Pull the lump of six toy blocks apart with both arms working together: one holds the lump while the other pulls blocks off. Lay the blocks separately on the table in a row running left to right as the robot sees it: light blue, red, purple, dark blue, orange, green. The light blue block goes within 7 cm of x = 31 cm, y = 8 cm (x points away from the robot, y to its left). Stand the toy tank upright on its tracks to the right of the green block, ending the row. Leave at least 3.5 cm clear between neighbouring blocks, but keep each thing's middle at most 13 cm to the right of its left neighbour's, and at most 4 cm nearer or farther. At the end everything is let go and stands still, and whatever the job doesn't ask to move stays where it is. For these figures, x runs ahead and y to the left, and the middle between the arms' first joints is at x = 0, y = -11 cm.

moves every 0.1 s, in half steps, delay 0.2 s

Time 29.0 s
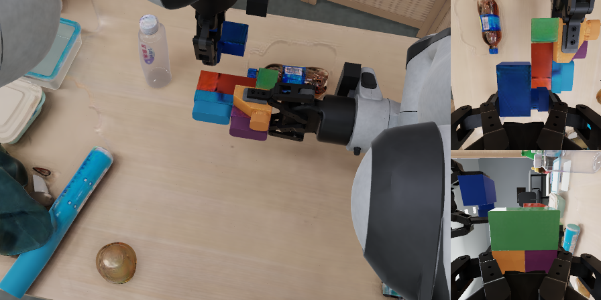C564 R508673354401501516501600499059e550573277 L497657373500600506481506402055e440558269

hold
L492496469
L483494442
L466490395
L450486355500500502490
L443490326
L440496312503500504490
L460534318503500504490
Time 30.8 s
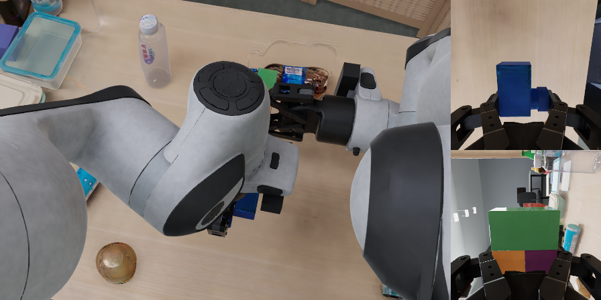C564 R508672354401501517501600500059e550573277 L502689316499600500480500402055e440555248

L515632483
L511606492
L510582500
L513558502
L516542499
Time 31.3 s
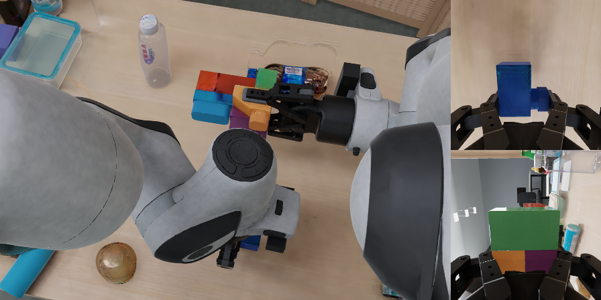C564 R508672354401501517501600500059e550573277 L504712311497600500480500402055e448560270

L516530497
L515524495
L513516495
L511512496
L511508496
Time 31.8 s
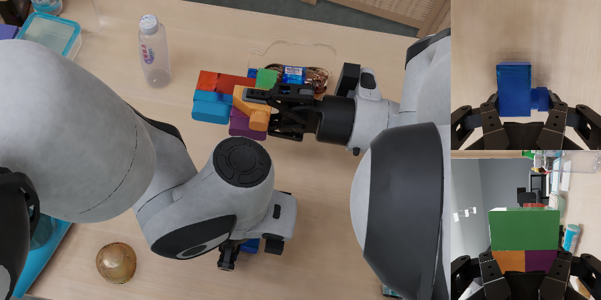C564 R508672354401501517501600500059e550573277 L504719312497600500481499402055e451564278

L511506496
L511504496
L511504496
L507504495
L503504493
